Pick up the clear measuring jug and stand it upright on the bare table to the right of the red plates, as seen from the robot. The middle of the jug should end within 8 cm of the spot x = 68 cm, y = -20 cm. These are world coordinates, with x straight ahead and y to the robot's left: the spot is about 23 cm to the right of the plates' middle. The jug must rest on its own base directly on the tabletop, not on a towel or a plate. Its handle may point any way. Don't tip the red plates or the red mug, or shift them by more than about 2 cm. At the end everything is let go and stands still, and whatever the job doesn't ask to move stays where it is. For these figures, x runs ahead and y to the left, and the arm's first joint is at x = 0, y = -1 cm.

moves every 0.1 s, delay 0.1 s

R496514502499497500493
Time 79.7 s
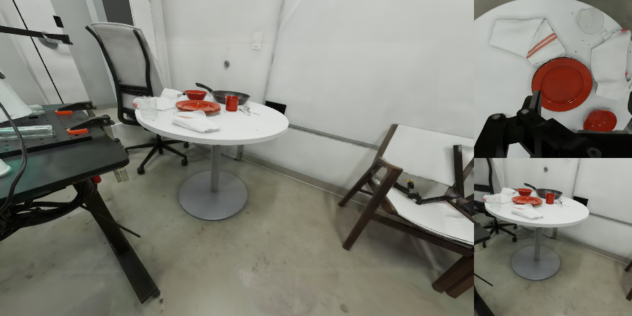C531 R437444424493599515411487544088e348378338

R492529503499494500493
R490537504499492500495
R489543505498491499494
R488545506498491499494
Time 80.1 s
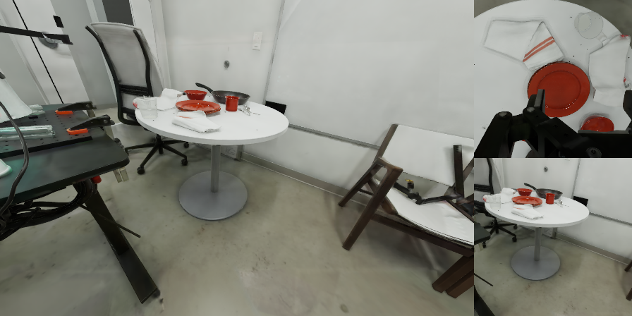C531 R435453425491599513409486539080e349378338

R487546506499490499495
R491534504499492498500
R491534503499492498494
R491536503499491498494
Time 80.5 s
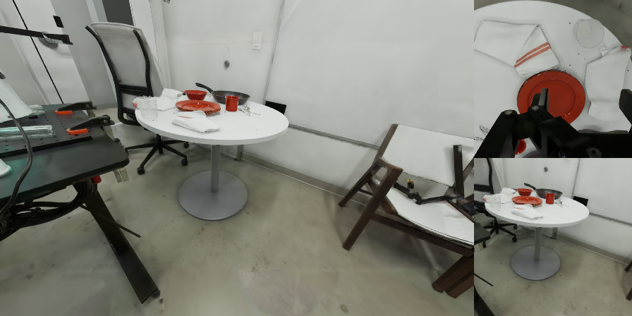C531 R431465427490599511407487533073e350378340

R489541504499490498495
R492533503499492498500
R492535504499492499494
R491537504499492498494
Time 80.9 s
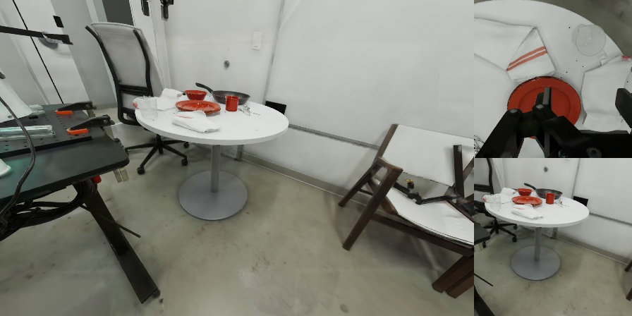C531 R427476428489599509404487526068e351378342

R490542505499491498494
R492533504499492499500
R491535504499492499493
R492536505499491499493
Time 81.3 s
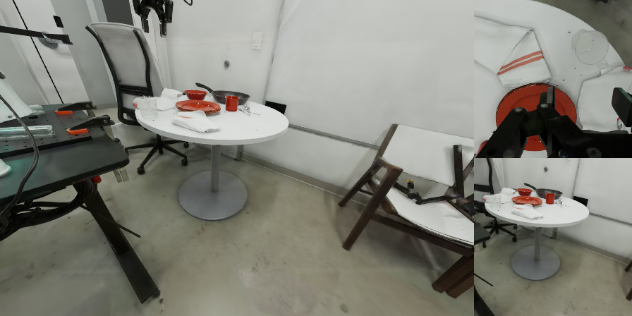C531 R424487429488599506403487520060e354378345

R490542506499490499495
R492533505499492499500
R491535505499492499494
R491537506500492499494
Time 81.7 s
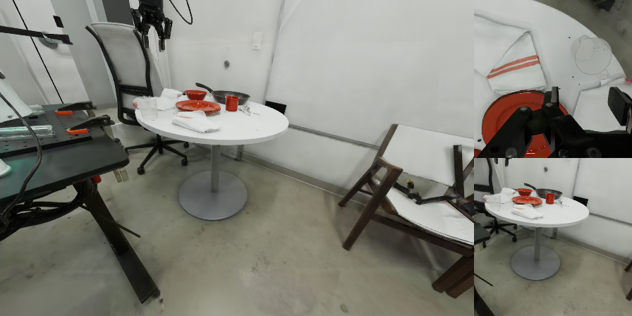C531 R422498430488599503402488513054e357378350

R490542506500491500495
R492533505500493500500
R492536506500493500500
R492538507500492500500
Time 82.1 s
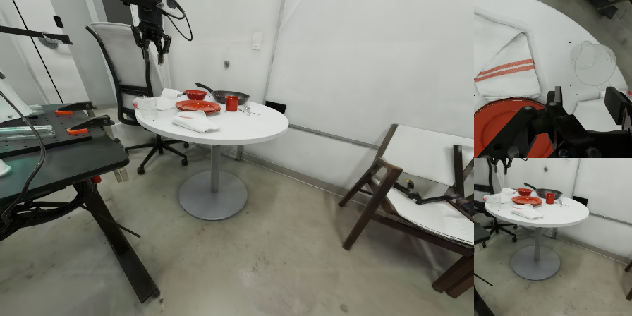C531 R419510430489599501401489506049e360379356

R490540507500492500500
R492534506500493501500
R493531505500495501500
R496526505501497500500
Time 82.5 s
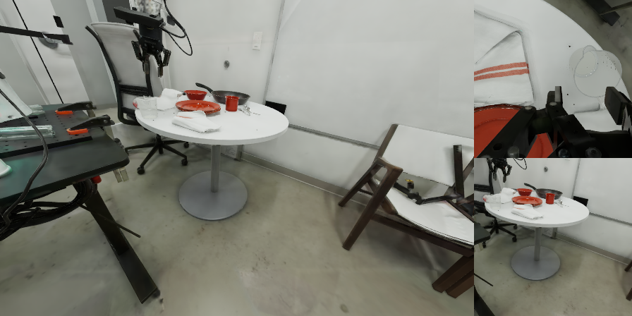C531 R416520431488599498401488500049e363380363

R497523505
R496519504
R496516504
R497513504502498500500
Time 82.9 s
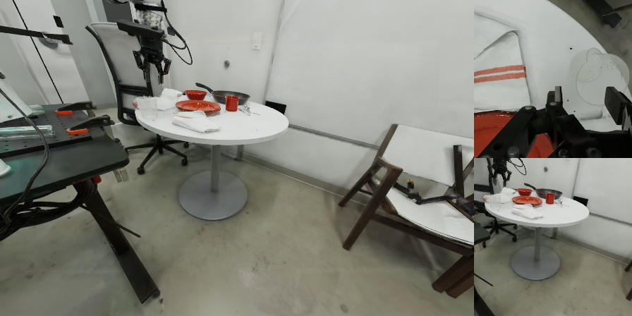C531 R416527431489599498401489499049e366382368

R497511504
R497510503
R497510503
R497509503
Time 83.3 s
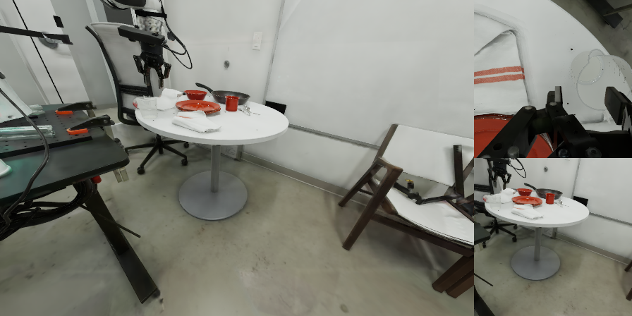C531 R415530432489599498401489498049e367382370

R498507503
R498504503
R498502503
R498500503
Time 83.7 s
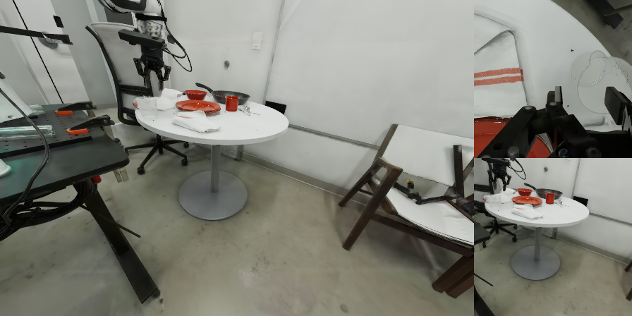C531 R415532432489599498401489498049e368383371

R499499504
R499499503
R499499503
R499500501
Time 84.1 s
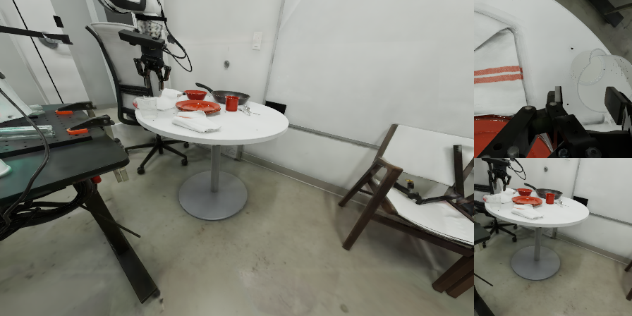C531 R415532432489599499401489498049e368383372

hold
hold
hold
hold
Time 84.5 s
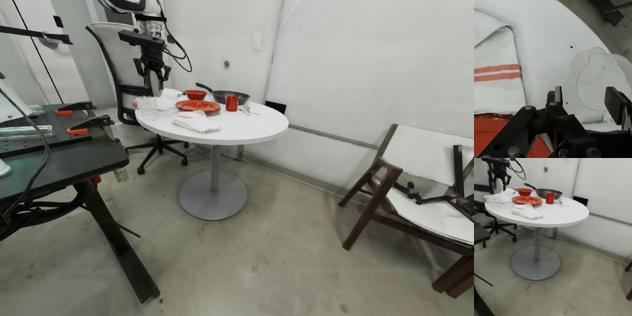C531 R414532433489599500401489497049e368383372

hold
R500512501
R500524502
R500525501
R500530501
R500529501
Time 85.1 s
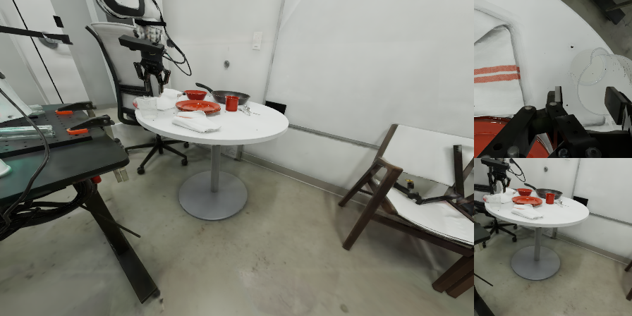C531 R414537433489599500401489497049e369385375

R501527502
R502524502
R502521503
R503517504
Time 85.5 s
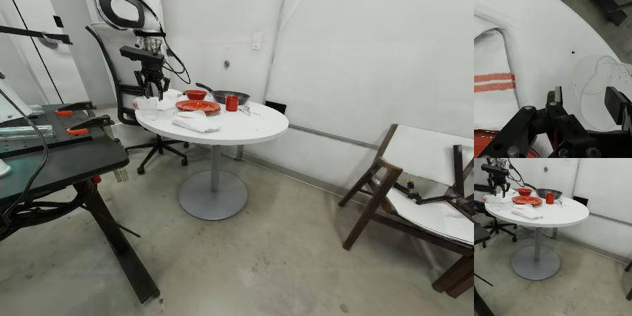C531 R413544432489599500401489498049e372387380

R503514504
R504513505
R504512504
R503512504
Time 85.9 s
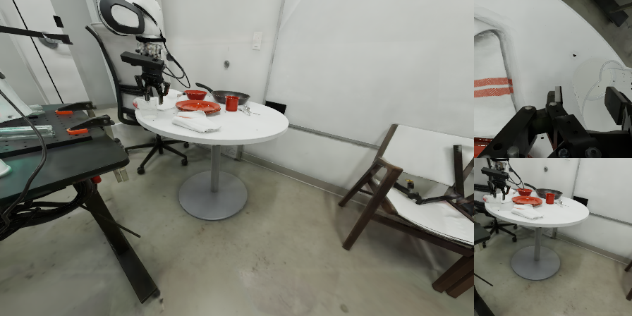C531 R412547432489599500401489497049e374389383

R503510504
R503508504499499501460
R504505505500499501460
R504503505500500501460
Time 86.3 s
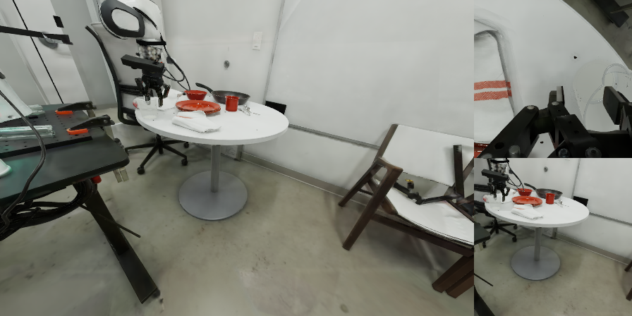C531 R412549432489599500401489497036e375390384

R504503504500500501464
R504502504500500500474
R503502503499500501484
R501502502499500501493
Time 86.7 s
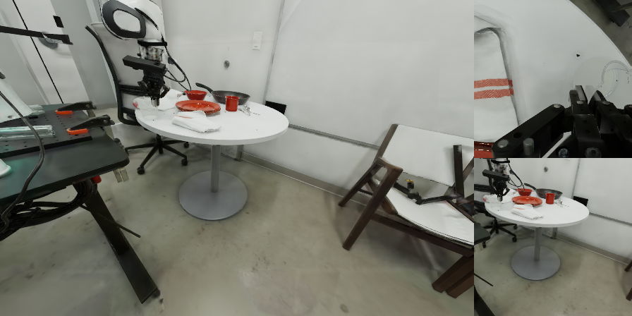C531 R413549433489599500401489497004e375391385

R500502500
R499502499
R499502499
hold
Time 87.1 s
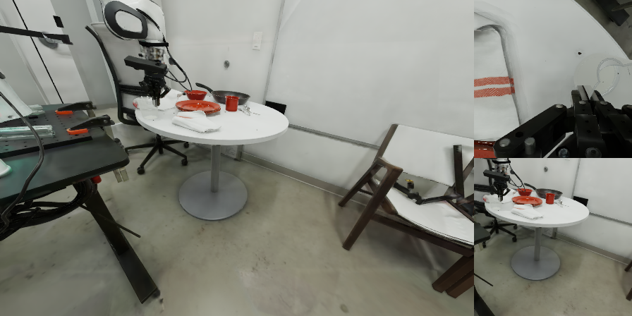C531 R413550433488599500401488497003e376391385

hold
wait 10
R500483499
R502464499
R513445501
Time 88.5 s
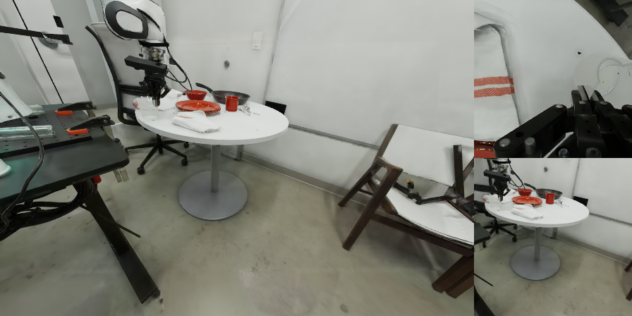C531 R413549434487599499401487496003e375390384

R524428503
R520437502
R511455499
R501475496
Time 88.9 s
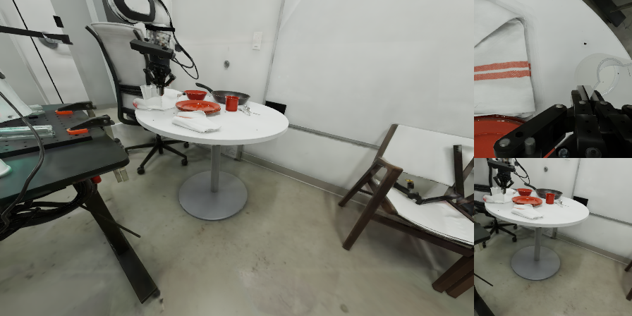C531 R420534436487599499401487496003e372386378

R496488495
R496493494
R496493495
R496492496
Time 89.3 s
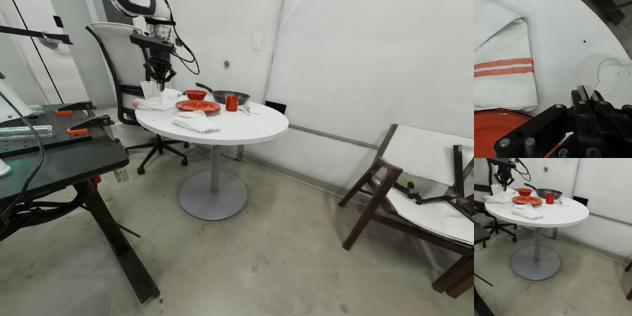C531 R420533435487599499401487496003e371385375

R497492497
R498493498
R499495498
R500498499
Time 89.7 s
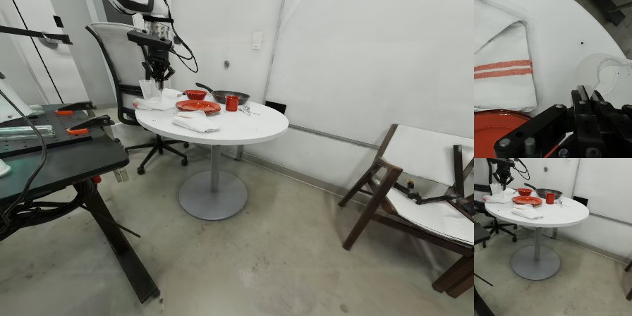C531 R419531434488599499401488497003e370384374

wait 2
R501502501
R501502501
R501502501
R501502501
R501502501
R501502501
R501502501
R501502501
R501502501
R501502501
hold
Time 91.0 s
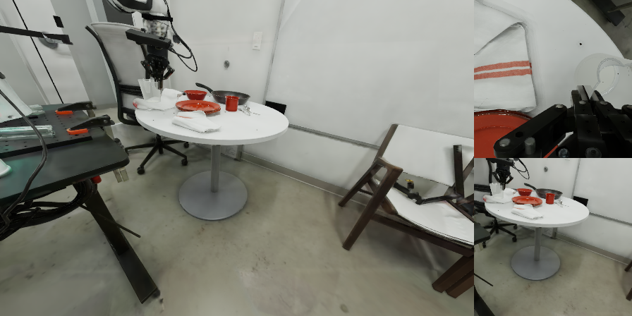C531 R419531434488599499401488497003e369384373

R501500502
R501500502
R501499502
hold
hold
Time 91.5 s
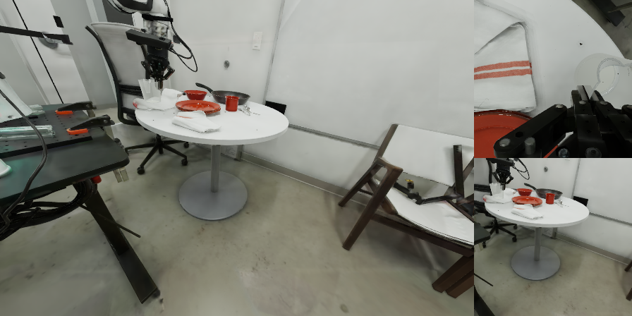C531 R419531434488599499401488497003e369384373

hold
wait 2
R515501503
R530501505
R535501506
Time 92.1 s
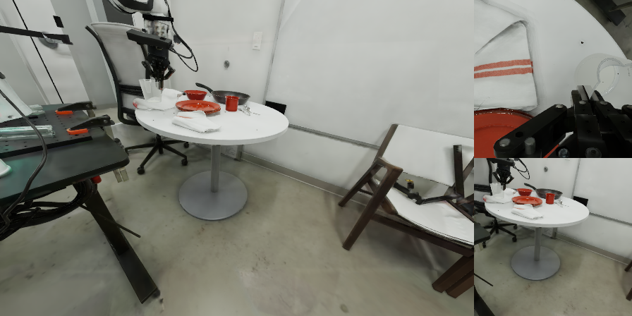C531 R421530435489599500401489497003e370385374

R543502505
R546503505
R549503507
R537503505
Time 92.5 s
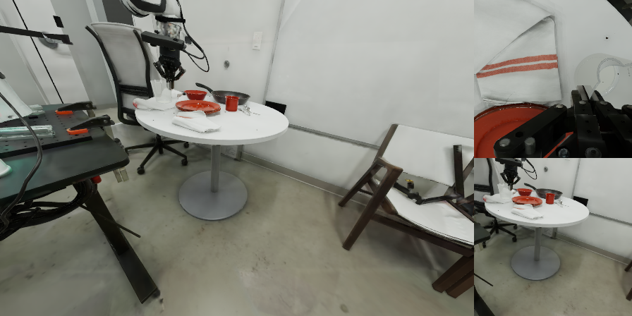C531 R434530437489599499401489498003e375387378

R538504507
R539504508
R545503509
R536502507
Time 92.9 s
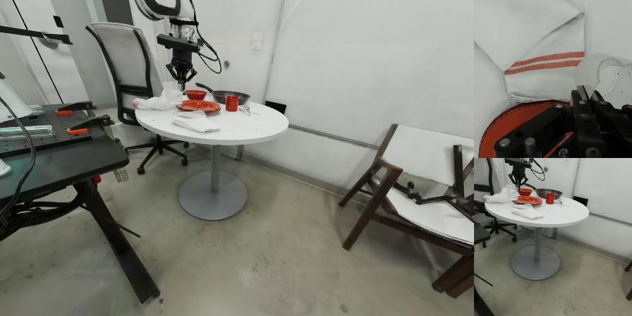C531 R445531439490599498401490498003e380391382

R538503508
R539503509
R544503511
R535503509
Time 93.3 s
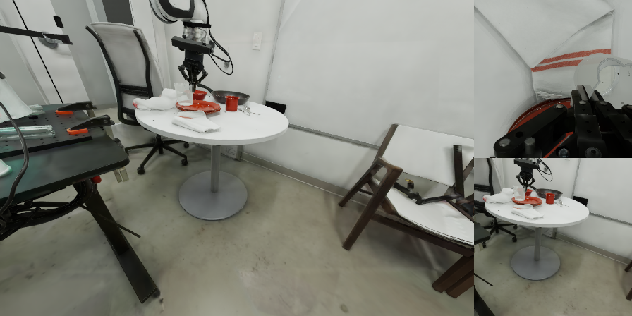C531 R457531441490599498401490497003e385396385

R537503509
R539503510
R545503512
R536503510
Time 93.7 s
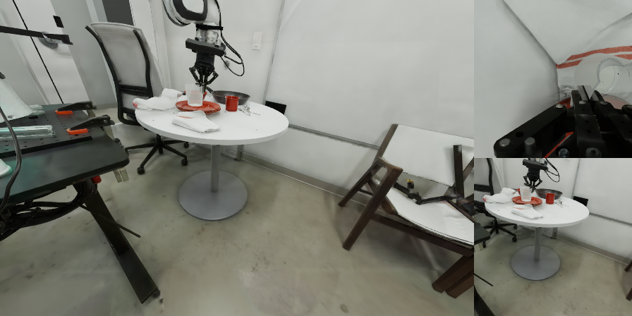C531 R468531442490599497401490498003e391401388

R538504511502500502497
R540504511502500502497
R545503513502499502497
R536503511502499502497
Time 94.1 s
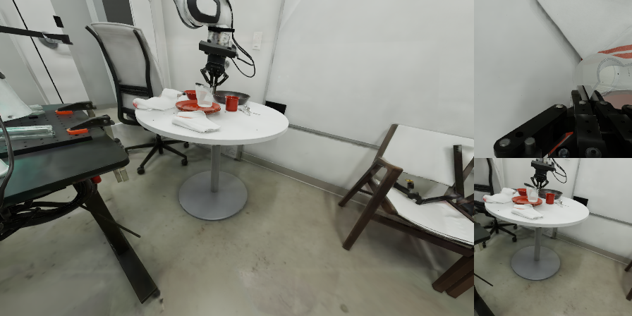C531 R479531444490599497401490498003e396407391

R538505512503499502497
R541508512503500503497
R546508514503500503497
R537508512503500502497
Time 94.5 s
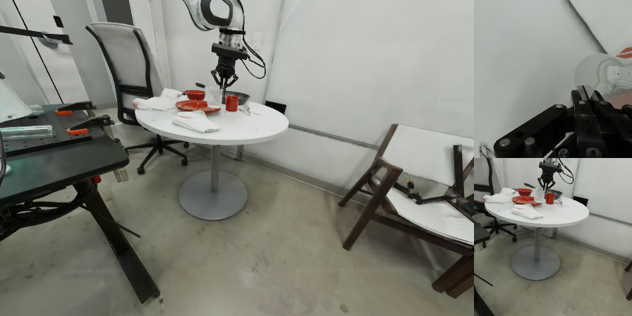C531 R490532446490599497401490498003e402415392

R534518513503499502497
R529526513503499502497
R527530514503499503497
R524529513503499503497
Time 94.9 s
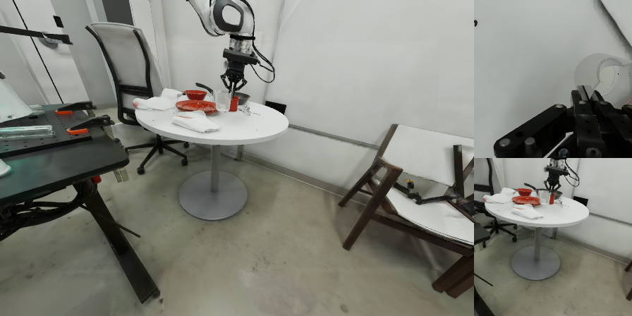C531 R499537447490599496400490498003e408425394

R518527511504499502497
R512523510504499502497
R507518509504499502497
R504514509504499502497
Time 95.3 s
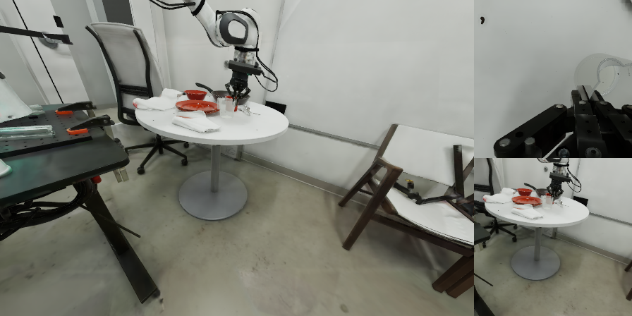C531 R503545448490599496401490498003e412435395

R503511508504500502497
R503509507504500502497
R502509507504500502497
R502510506504500502497
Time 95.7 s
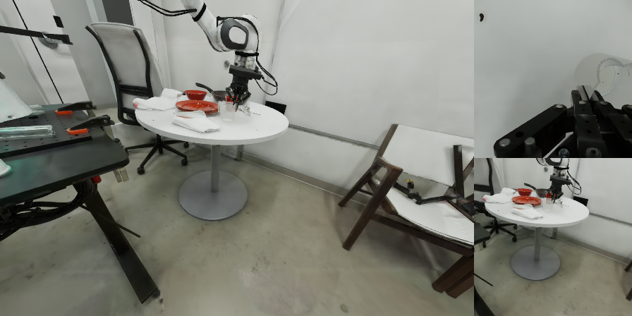C531 R504548448490599495401490497003e413438396

R501509506504500502497
R501506506505500502497
R501504506505500502497
R501504506505500502497
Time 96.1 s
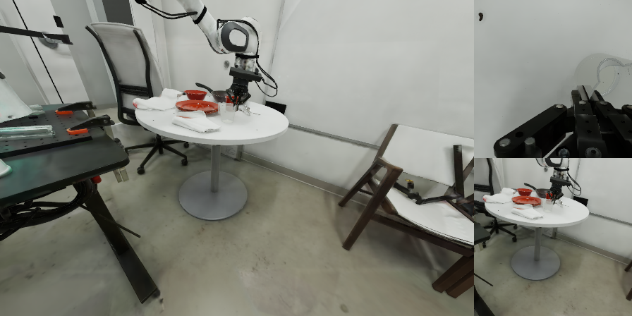C531 R504549448490599496401490498003e413439396

R501504506504500502497
R501504506504500502497
R500503505503500502497
R500503503
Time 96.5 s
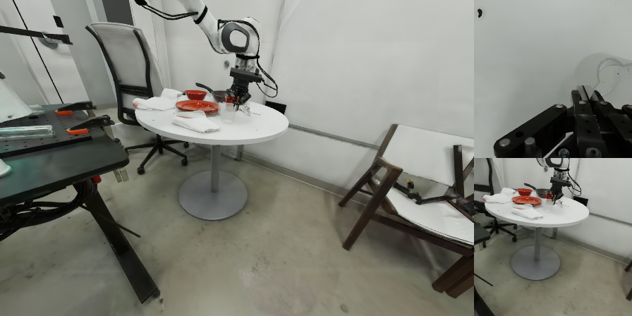C531 R505549449489599498401489497003e414440395

R499502502
R499502501
R498502501
R498502501
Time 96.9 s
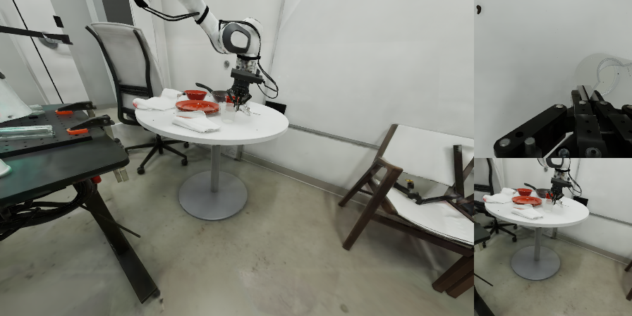C531 R505550450488599499401488497003e415441395

R498502500
R498501500
R499501499
R499501499
R499501499
R499501499
hold
R499501499500500500540
R499501499500500500540
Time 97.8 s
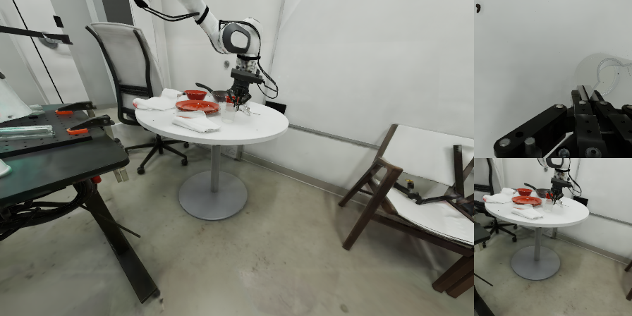C531 R505550450488599499401488497006e415442395

R499499499500500500540
R501493500500500499540
R505477500500500499540
R506465501501500499540
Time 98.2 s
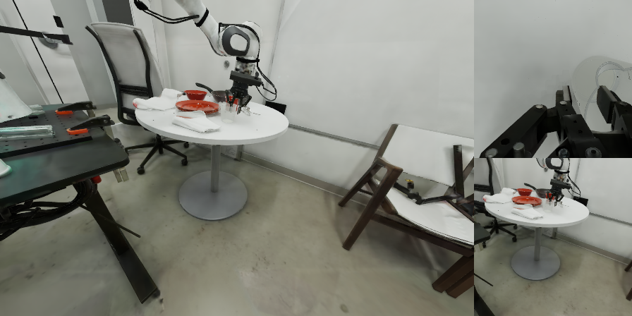C531 R504552450487599499401487497042e415442395

R508447500500500499540
R508433498500500499537
R508430495499501500528
R507433493499501500519
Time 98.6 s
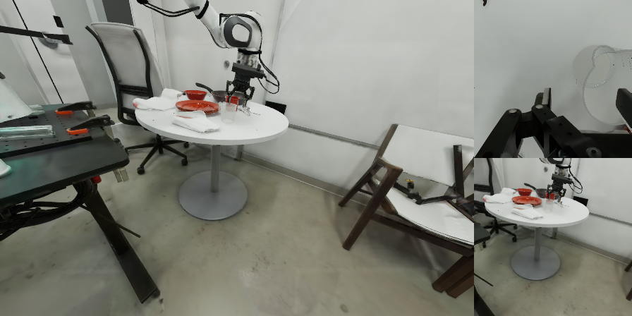C531 R506540452488599500401488496078e414439394

R505452491499501500510
R503470490
R502484490
R501490491
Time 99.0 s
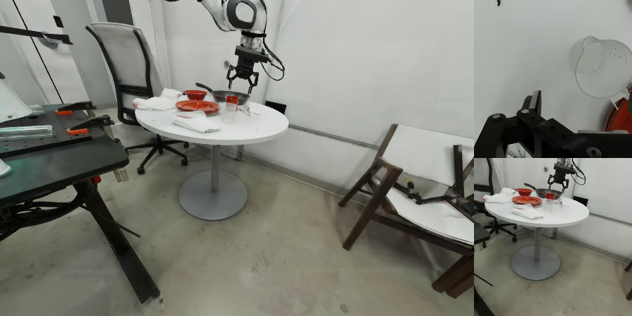C531 R507530452487599501401488496088e414435393

R500491491
R501491492
R501491492
R500491493
R499492495
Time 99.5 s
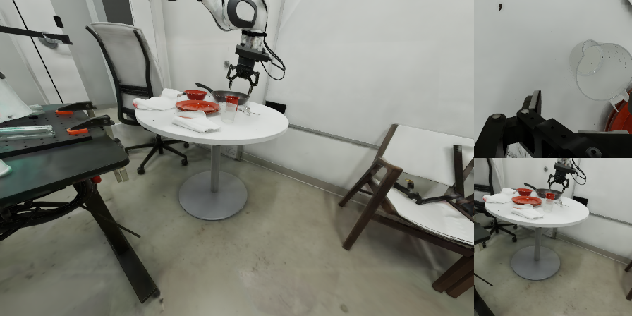C531 R507529451488599500401488496088e414434393

R498495497
R497498499
R498501500
R498502501
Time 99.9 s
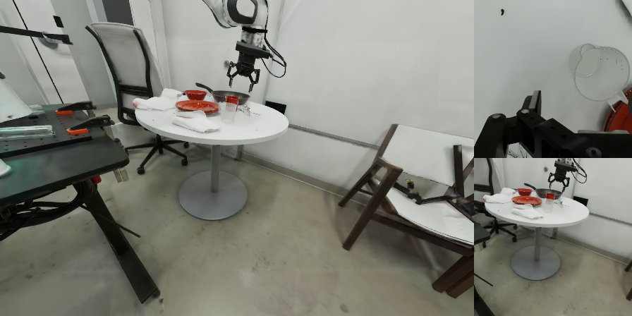C531 R507527449488599500401488497088e413433392

R499502502
R500501502
R501500503
R502500502
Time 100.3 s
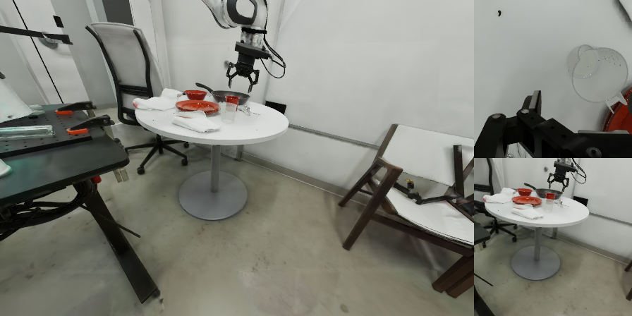C531 R506528450487599499401487497088e413432393

R502500501
R502500501
R502500501
R502500501
R502500501
R502500501
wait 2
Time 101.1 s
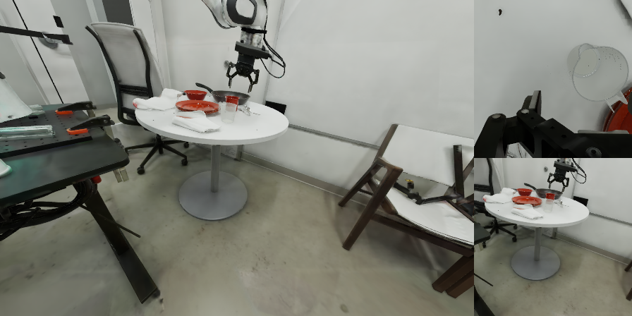C531 R507528450488599500401488497088e413432393

hold
hold
hold
hold
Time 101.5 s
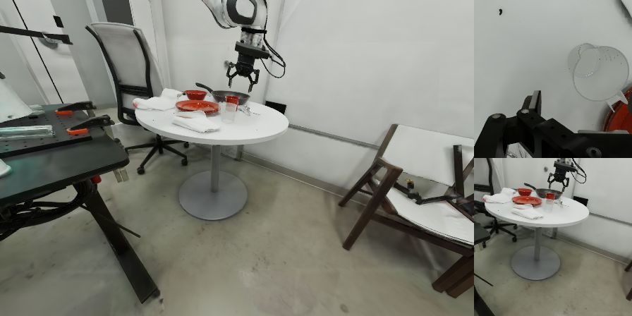C531 R507528450488599500401488497088e413432393

hold
hold
hold
hold
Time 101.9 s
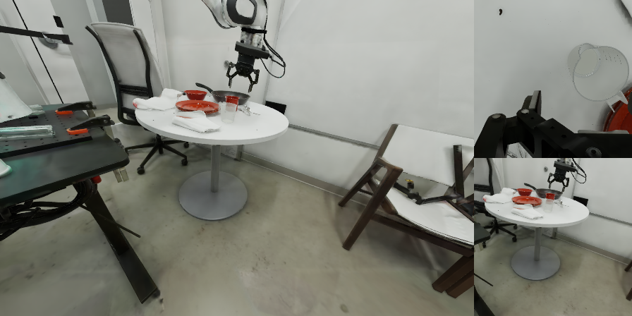C531 R507528450488599500401488497088e413432393

hold
hold
hold
hold
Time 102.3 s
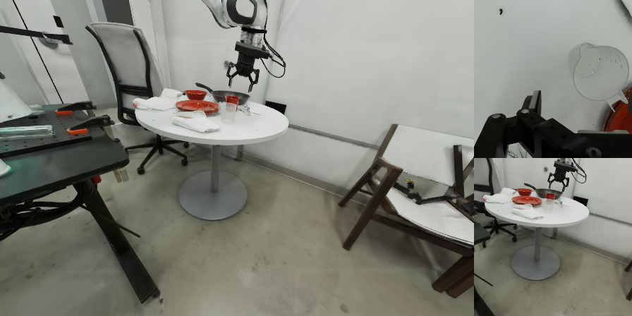C531 R507528450488599500401488497088e413432393

done
